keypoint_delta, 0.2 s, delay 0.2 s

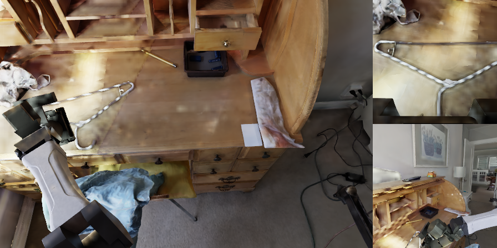R -377 668 331, -25 69 68, 94 1 33, 34. Camera 912, 0 87 49, 100 0 0

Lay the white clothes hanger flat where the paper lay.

R506505503499503498508502499
